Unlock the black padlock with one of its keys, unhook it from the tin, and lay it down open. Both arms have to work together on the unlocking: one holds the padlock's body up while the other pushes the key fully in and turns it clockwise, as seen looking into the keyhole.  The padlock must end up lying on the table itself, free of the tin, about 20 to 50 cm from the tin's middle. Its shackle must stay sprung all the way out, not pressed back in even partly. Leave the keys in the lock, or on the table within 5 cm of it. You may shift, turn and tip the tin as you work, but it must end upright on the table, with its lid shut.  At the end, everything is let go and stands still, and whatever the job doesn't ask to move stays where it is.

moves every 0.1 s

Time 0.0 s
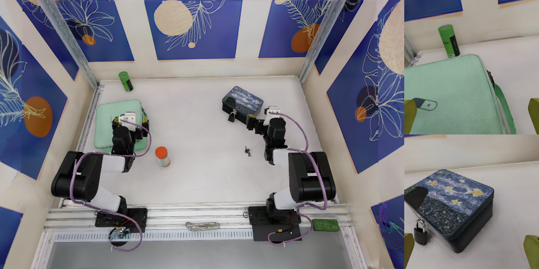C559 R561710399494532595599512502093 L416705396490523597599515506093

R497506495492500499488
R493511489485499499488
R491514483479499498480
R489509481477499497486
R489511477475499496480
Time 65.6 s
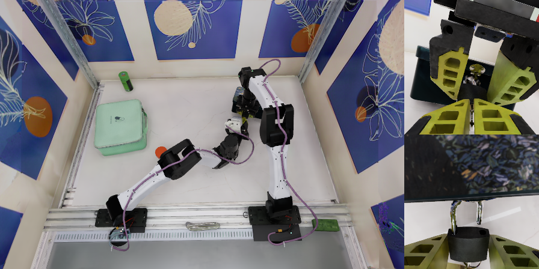C559 R546724408502600501592499462031 L542717405537493593587468463001

R494496497 L500500502499501504500
R494496497 L500500502499501504500
R494496497 L500500502499501504534
R494496497 L500500502499501503534
R496496499 L499501502499500503521
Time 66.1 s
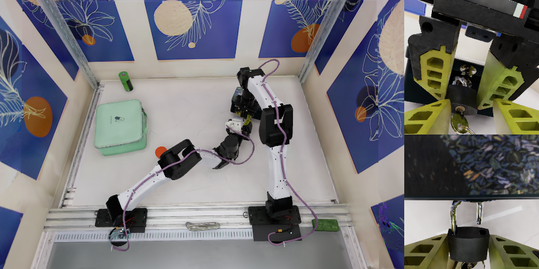C559 R544724407500600500593500463031 L543717404539492592586469460034

R501496499 L496502505498499503500
R501496499 L496502505498499503500
R501496499 L496502505498499503500
R501496499 L496502505498499503500
R501496499 L496502505498499503500
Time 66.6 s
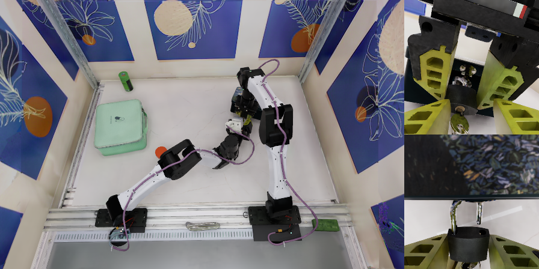C559 R544724407500600500593500463031 L543717404539492592586469460034

R501496499 L492503495498499503500
R501496499 L488504486498499503500
R502496499 L485506478498499503500
R504497502 L484506472498498503500
R508498506503501498490 L479498468497499503500
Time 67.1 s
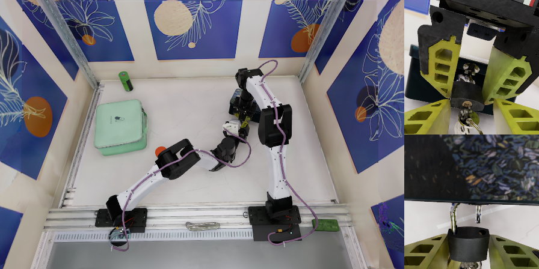C559 R542723403498600494593500464031 L539718400540495592587471460034

R510498512506502497490 L471489467495498504500
R509499516507502497490 L476481469496499502500
R508499516507502498490 L473476472497499500500
R507499515507501498490 L467484473496498501500
R505499515507501498490 L465497474494498503500
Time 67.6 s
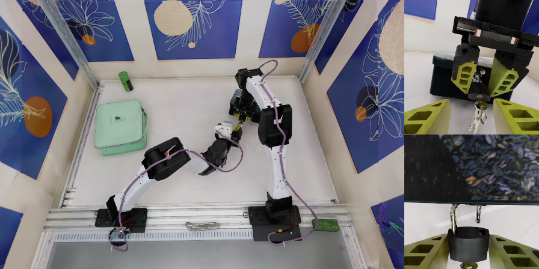C559 R542723403499600495593499464031 L529710391542500591588474460034

R503504512506501499490 L461501479495500503500
R502508507504501499490 L458501484496501503500
R500512501501501500490 L455502487497501503500
R500515495 L455498486497502502500
R499515493498500501490 L455494485497502501500
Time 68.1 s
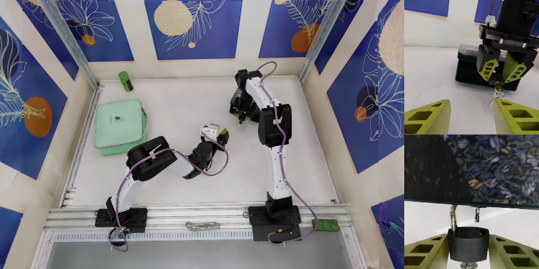C559 R542727405500600498593499463031 L513709386543506590588477459034

R498514493 L458494482497502501500
R497508495 L471495484
R497506495 L475500486498502501500
R497504495499500501490 L476505488498501502500
R497503494 L474507489497501502500
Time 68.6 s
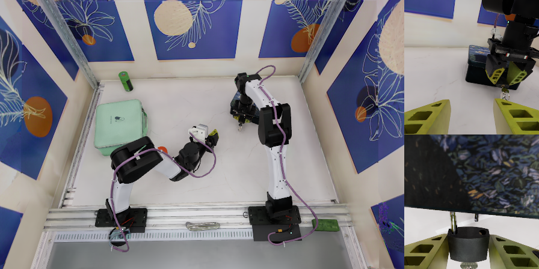C559 R542730405500600497593499463031 L503706383546508588587478457034

R497502494 L476504490
R497503494 L480502490
R498504493 L483503490498500501500
R498504493 L484505491
R498504493498500502490 L483506492
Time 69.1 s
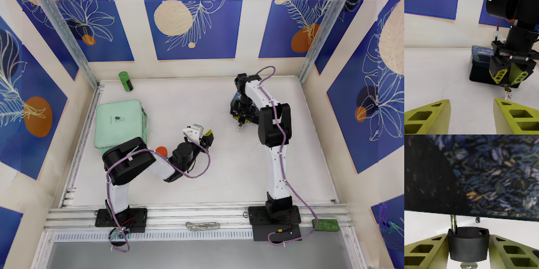C559 R542731405500600497593499463031 L499704381547508588587478455034

R497502493 L482507492498500502500
R497502493 L483508492498500502500
R496502493 L486506492
R497502493 L490506493
R497502493 L491506493
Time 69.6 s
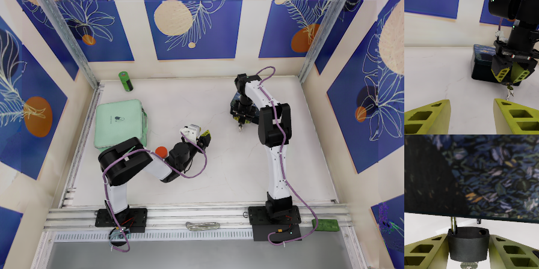C559 R542731405500600497593499463031 L496704381548509587586478455034

R497501493 L491507494
R497499494 L491507494
R498497496 L491507494
R498495497 L492505495
R499495498 L495502497
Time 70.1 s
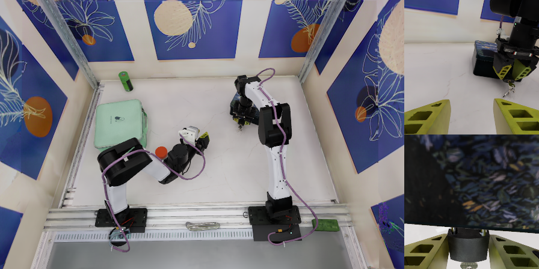C559 R542733404499600496593499463031 L495706379548511587587479455034

R499496498 L497500499
R500497498
R501497499
R501499499
hold
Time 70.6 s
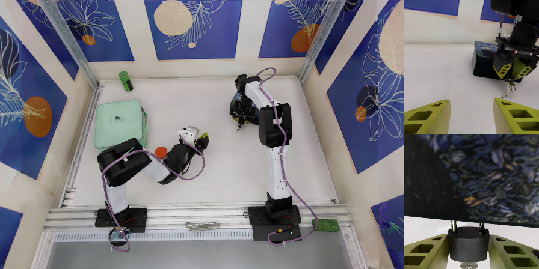C559 R542731404498600497593500463031 L494706379548510587586478455034

hold
hold
hold
hold
hold
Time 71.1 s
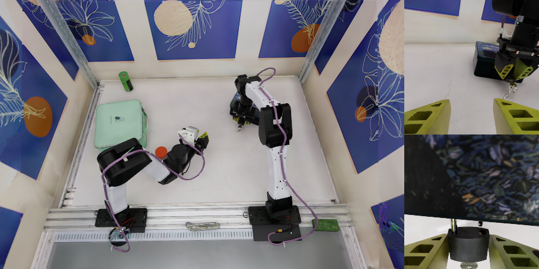C559 R542731403498600496593500463031 L494706379548510587587478455034

hold
hold
R502500499499493497490
R504500499498486494490
R506499499497480491490
R508501500497475488490
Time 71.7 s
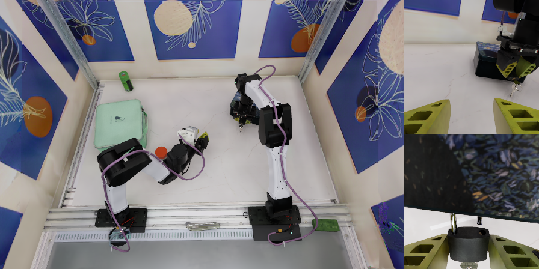C559 R543729403501600496596497472031 L494706379547510587587478455034

R508505500497473486490
R509510499496472485490
R510512500497473484490
R511512501498473483490
R511513503499474482490
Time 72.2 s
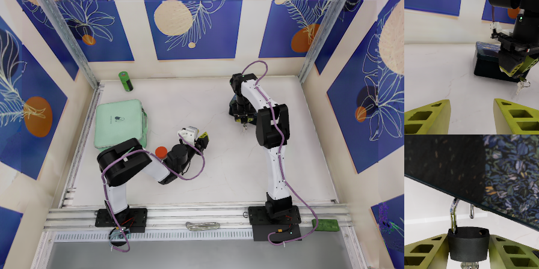C559 R545727402514599497599486498031 L494706379547510587587478455034

R512513503500474481490
R511511505502474481490
R511507510505474481490
R509504512507474482490
R508499514510475483490
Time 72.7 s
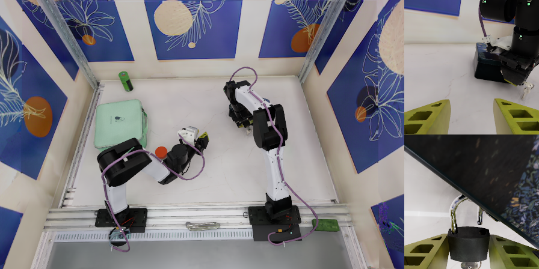C559 R549731400535594502589466530031 L494706379547510587587478455034

R507496516512475483490
R507494518514475483490
R506493521515476483490
R505492523517476483490
R504492525518477483490
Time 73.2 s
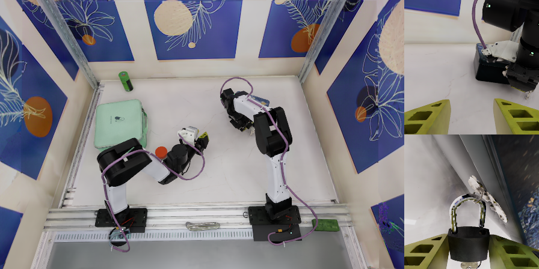C559 R552731399546586521570450550031 L494706379547510587587478455034

R503491525519477484490
R502490526521478484490
R501490525522478485490
R500488526523478485490
R499487526523479486490
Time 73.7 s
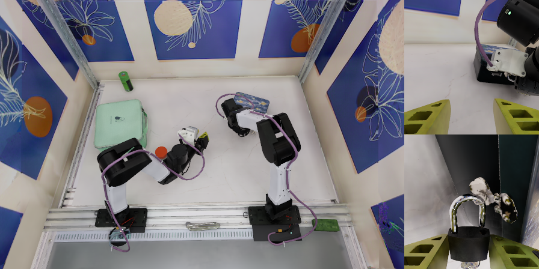C559 R555732400549574546546433558031 L494706379547510587587478455034

R498486527524479487490
R497485526525479488490
R495483524522485491490
R495482523518492494490
R492482523514496497490
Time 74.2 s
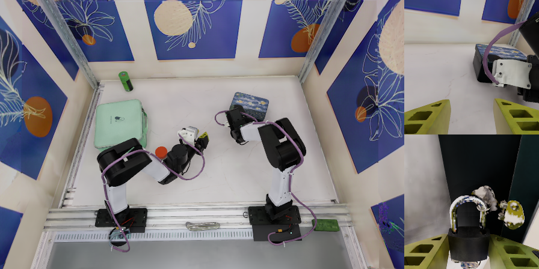C559 R556732403545562564527422557031 L494706379547510587587478455034

R490483521513499499490
R488485520512500500490
R487486520511501500490
R486486521511502500490
R486488522511502500490
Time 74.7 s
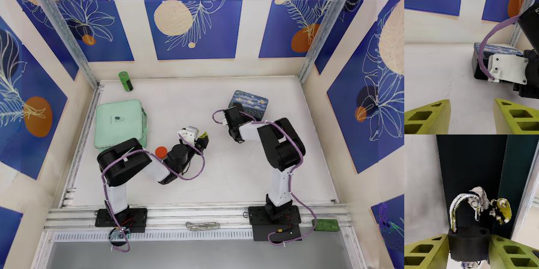C559 R552729406543560568525420555031 L494706379547510587587478455034

R488493519509503499490
R490497516508503499490
R492497514507504499490
R493499512506504499490
R492500512506504499490
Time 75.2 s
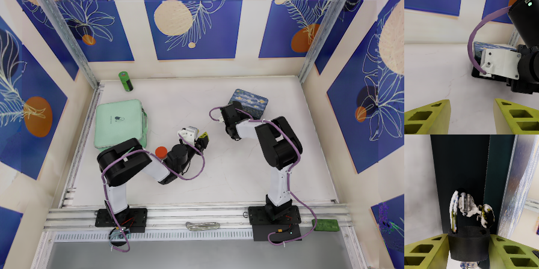C559 R549728409542558569525419553031 L494706379547510587587478455034

R493501511506503499490
R495501510506503499490
R497501509505503498490
R498501509505503498490
R498501509506503499490
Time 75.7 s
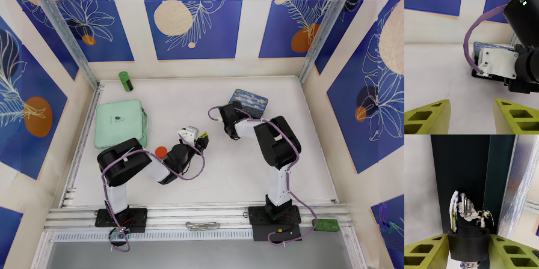C559 R548728410542558569525419553031 L494706379547510587587478455034

R498501509506503499490
R498500508506503500490
R498498508506502501490
R498495507505502501490
R498493507505501502490
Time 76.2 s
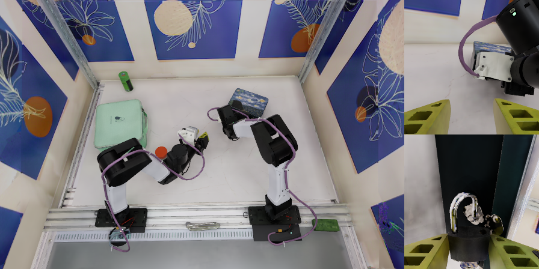C559 R548730410545556569524418551031 L494706379547510587587478455034

R498494505504500501490
R498496503
R499499500
hold
R500501498
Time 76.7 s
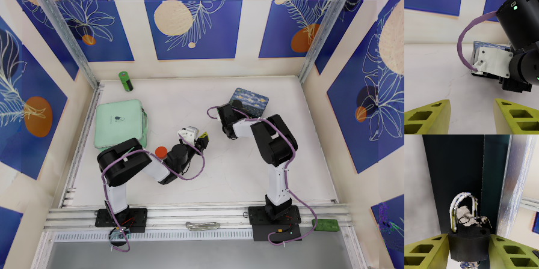C559 R547728412545553571526416547031 L494706379547510587587478455034

R500502498
R500502498
R500502498
R500502498
R500502498
R501502498
R501501498
R501502498
R501502498
R501502498
R501501498
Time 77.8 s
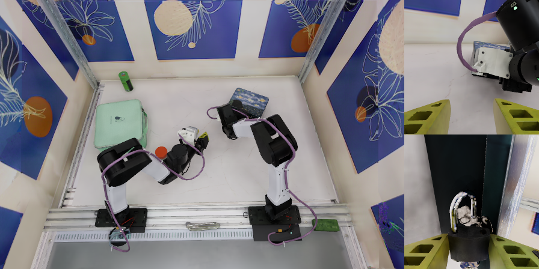C559 R547728412545554571525416548031 L494706379547510587587478455034

hold
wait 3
R497495494
R494491488
R493483486
R494473486
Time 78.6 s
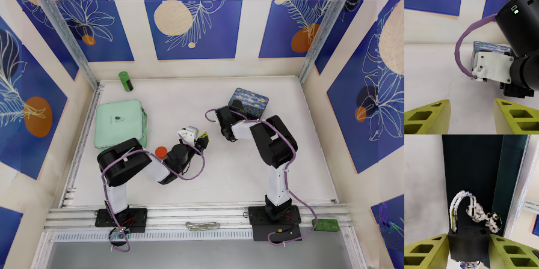C559 R545728409544555571523417550031 L494706379547510587587478455034

R506460479496502505490
R517454469491502507490
R523461461486501509490
R525473457483501510490
R525491461481501509490
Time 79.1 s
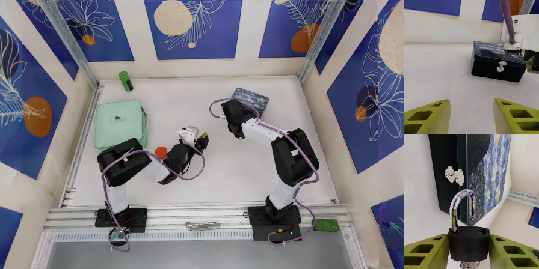C559 R549711399538563568530422555031 L494706379547510587587478455034

R526508459477501509490
R526516456475501510490
R519513465481501508490
R519511464480501509490
R519510462479500511490
